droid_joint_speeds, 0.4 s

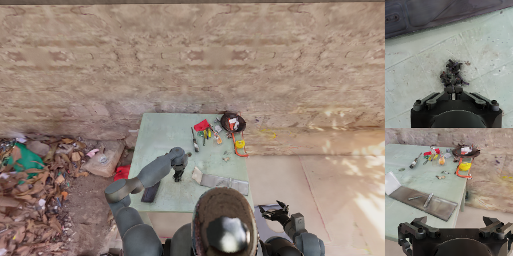R joints -118 72 69 135 26 -29 -30, 292 -326 176, 77 23 -59, 25 -97 -4, 103. L joints 3 -57 45 -78 -156 -17 -80, 502 158 13, 0 0 -100, 89 -45 0, 6. Camera -84 56 1256, 64 1 -77, 1 -100 -1

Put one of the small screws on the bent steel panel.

[0.00, 0.00, 0.00, 0.00, 0.00, 0.00, 0.00, 0.00, -0.02, 0.10, -0.01, -0.18, 0.01, 0.04, 0.03, 1.00]
